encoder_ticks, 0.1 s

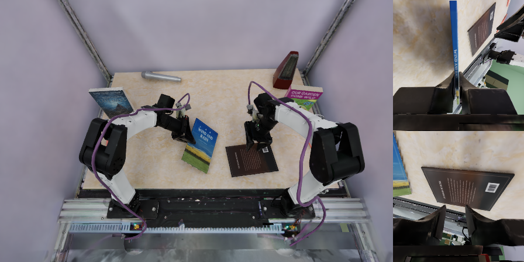R joints 15 95 64 -56 -12 11, 242 -196 78, -3 22 -97, 8 -97 -23, 44. L joints -22 103 63 -29 44 -18, 272 66 89, -2 -74 -67, -19 -65 73, 7. Camera -108 20 863, 48 3 -87, 0 -100 -4
2221,3129,2775,1412,1908,2171,44,1803,3216,2760,1719,2551,1841,7

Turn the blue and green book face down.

2221,3129,2775,1412,1908,2171,45,1807,3217,2741,1753,2577,1851,0
